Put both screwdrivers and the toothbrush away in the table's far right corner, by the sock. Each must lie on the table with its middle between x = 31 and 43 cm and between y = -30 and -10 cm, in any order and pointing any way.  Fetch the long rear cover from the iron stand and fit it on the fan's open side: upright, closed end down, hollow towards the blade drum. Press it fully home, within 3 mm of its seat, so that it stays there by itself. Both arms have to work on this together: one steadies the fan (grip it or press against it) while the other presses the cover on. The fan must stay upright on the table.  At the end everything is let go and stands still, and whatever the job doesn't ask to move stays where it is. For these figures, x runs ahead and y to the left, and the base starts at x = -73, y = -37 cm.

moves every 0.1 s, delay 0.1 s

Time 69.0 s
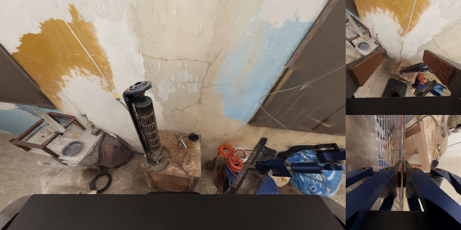C545 R615688321442576530440436549002 L378519318507567574583455533075 E500545

R471477490510487503498
R471477490511487503498
R471477490511487503498
R485488495505493502498
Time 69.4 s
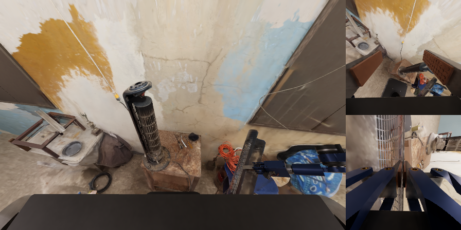C545 R602677316433568528436427524002 L378519318507567574583455533075 E500545

R497498499
hold
hold
hold
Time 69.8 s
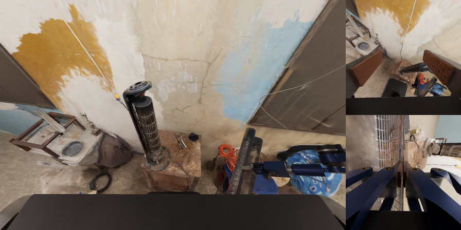C545 R600675315431567527436426520002 L378519318507567574583455533075 E500545

R489491496505494501498
R477482492510487503498
R474480491511486503498
R474481490511487503498
R475481490510487503498
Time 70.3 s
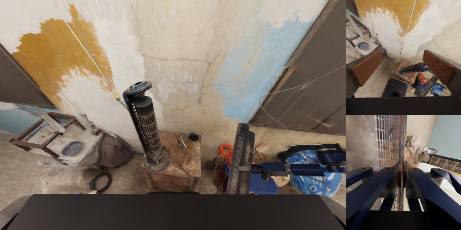C545 R591668312424560523437422498002 L378519318507567574583455533075 E500545

R476482491510486503498
R477482491511486503498
R477483491511486503498
R478484491510486503498
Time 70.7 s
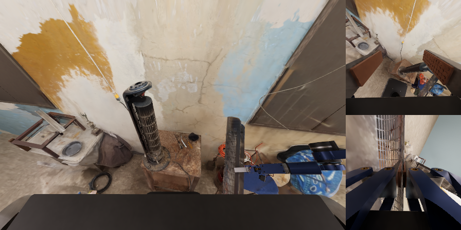C545 R580660307417554516444422472002 L378519318507567574583455533075 E500545

R478484491510487503498
R479484492511487504498
R480484492511486504498
R481485492511486503498
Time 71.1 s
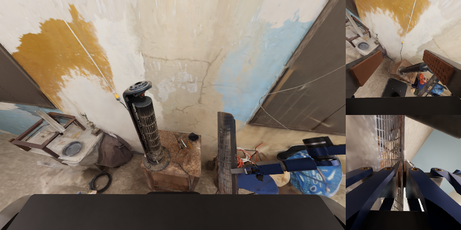C545 R572653304412548506456426449002 L378519318507567574583455533075 E500545

R482486492511486503498
R483487493511486503498
R483487493511486503498
R484487493511486504498
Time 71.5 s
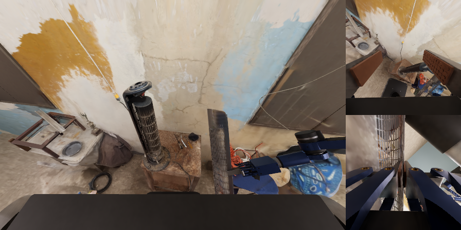C545 R564647300410544494473435429002 L378519318507567574583455533075 E500545

R485488494511487504498
R487489494511487503498
R487489494511486503498
R487489494511486503498
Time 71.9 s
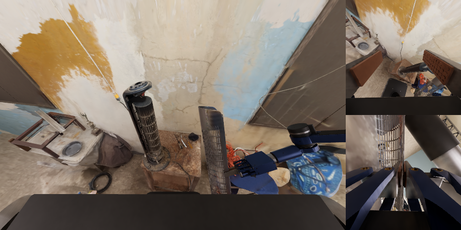C545 R558642297411541482492447416002 L378519318507567574583455533075 E500545

R488490494511486503498
R490490495511486503498
R490491495511486504498
R491491496511486504498
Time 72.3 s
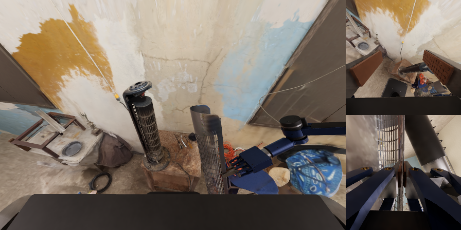C545 R553637294414541470513461409002 L378519318507567574583455533075 E500545

R492492496511486503498
R493492496511486503498
R493492497511486503498
R494493497511487504498
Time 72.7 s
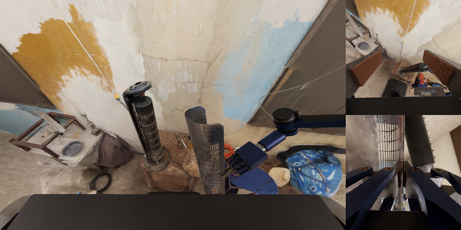C545 R550633292420543459535478409002 L378519318507567574583455533075 E500545

R495493497511487504498
R497495498509489502498
R497497499507492502498
R498499500503496501498
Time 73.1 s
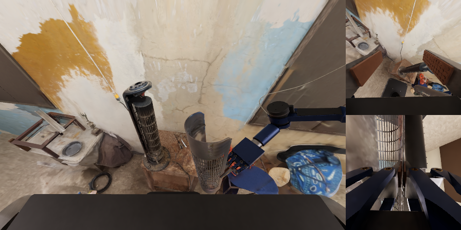C545 R548631291426546452551492414002 L378519318507567574583455533075 E500545

hold
hold
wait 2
L502499500
L509495500
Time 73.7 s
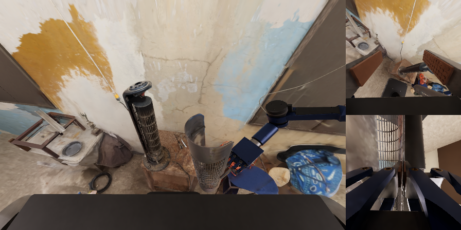C545 R548631290427546450553494416002 L378518318507567574583455533075 E500545

L518490501499502501500
L527486501498503501500
L536484501498503501500
L546484501497504501500
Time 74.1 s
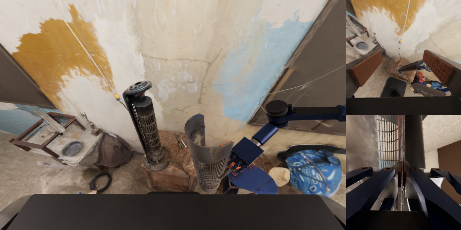C545 R548631290427546450553494416002 L388513319509568573584456531075 E500545

L557487501495504501500
L566492499493505501500
L574498497492505501500
L580505494490505500500
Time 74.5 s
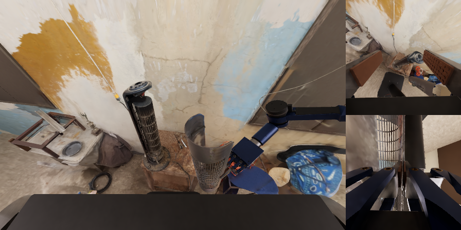C545 R548631290427546450553494416002 L414508319514574566586458529075 E500545

L585513490488505499500
L587522486486504499500
L587530482485503500500
L585536477484502500500
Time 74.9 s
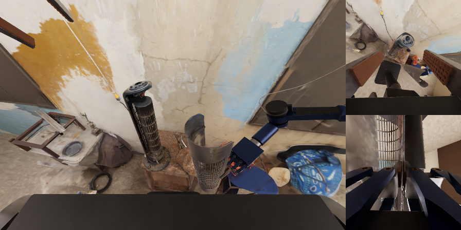C545 R548631290427546450553494416002 L451514313520584550587461531075 E500545

L580540473483501499500
L573542470483500500500
L565543468484499500500
L556540468485499500500
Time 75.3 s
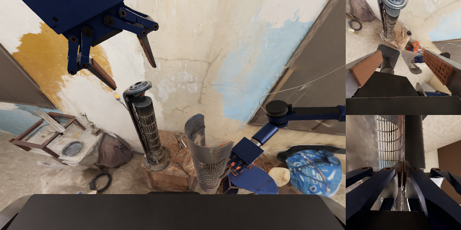C545 R548631290427546450553494416002 L485531301522594527586468539075 E500545

L546536470487499501500
L537530474489498501500
L525523481492499501500
L514513489496499500500
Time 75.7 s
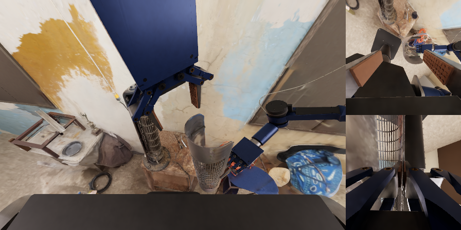C545 R548631290427546450553494416002 L504545289521597510585477546075 E500545

L505505496
hold
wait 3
L504516502
L510547504499501501500
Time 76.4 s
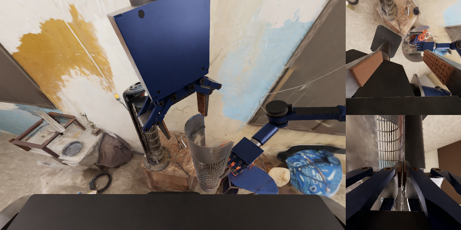C545 R548631290427546450553494416002 L507548288522597508585477548075 E500545

L509553502
L502526500
L499505499
hold
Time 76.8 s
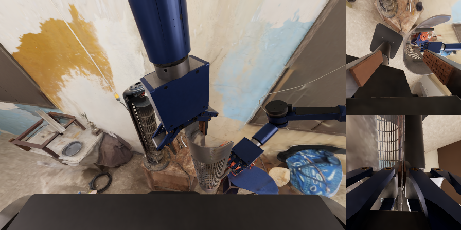C545 R548631290427546450553494416002 L510563288520598506586479547075 E500545

hold
hold
L500500500500500500460
L500501500500500500460
L500501500500500500460
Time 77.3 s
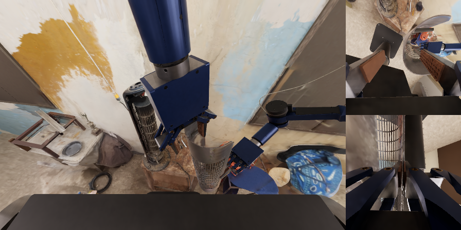C545 R548631290427546450553494416002 L510563288520598506586479547057 E500545

L500500500500500500460
L500500500500500500469
L500501500500500500483
L500501500500501500495
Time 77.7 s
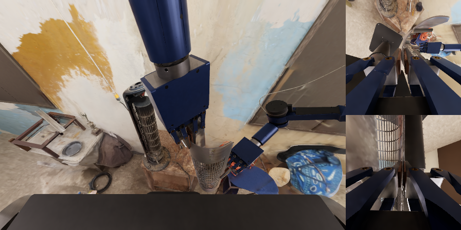C545 R548630290427546450553494416002 L510563288521598506585479548005 E500545

L500500500500501500495
L500500500500500500495
hold
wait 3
R500500500500500500528
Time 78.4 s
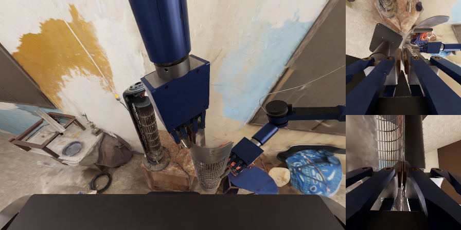C545 R548630290427546450553494416002 L510563288521598506585479548005 E500545

R500500500500500501528
R500500500500500500522
R500501500500500500505
hold
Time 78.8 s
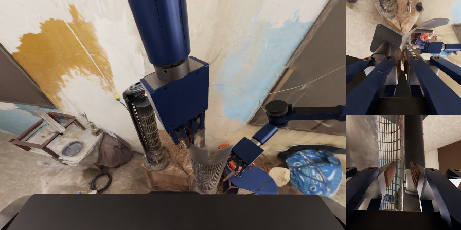C545 R548630290427546450553494416029 L509563288520598506586480547004 E500545

hold
hold
R508488504
R516475510
R518473513
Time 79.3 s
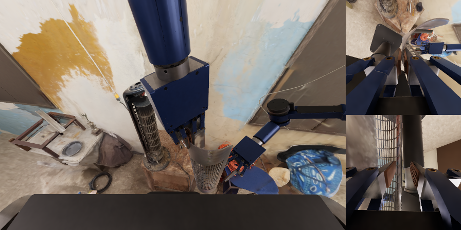C545 R550627290427545449554494416029 L509563288520598506586480547004 E500545

R517473514
R517473513
R518473513
R510485508
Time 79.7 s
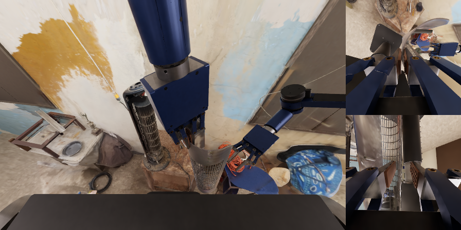C545 R557614295427545449554494416029 L509563288520598506586480547004 E500545

R502497503
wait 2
L500500501
L502499504500496500496
L504498509499491500496
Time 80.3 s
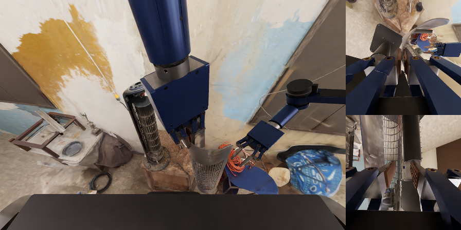C545 R560612297427546450554494416029 L510563289520598506585479549004 E500545

L505496513497487500496
L506496515497484500496
L507496518497481500496
L507495522496477500496
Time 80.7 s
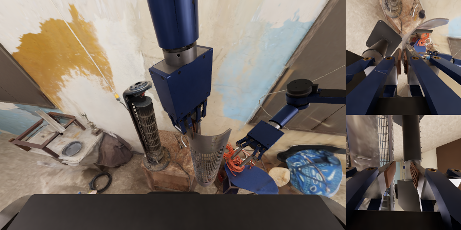C545 R560612297427546450554494416029 L512561294519598507572481567004 E500545

L507496524495475500496
L507497525495473500496
L506497525495471501496
L504498527495469501496
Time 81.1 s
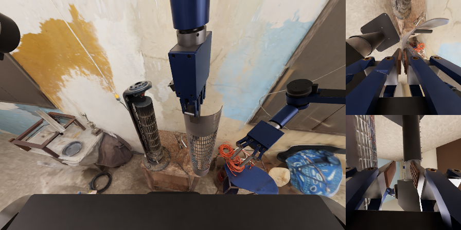C545 R560609295426546450553494415029 L516556303516598507539487591004 E500545

L503500527495468500496
L502501525495468501496
L501502524494468502496
L499504523495468501496
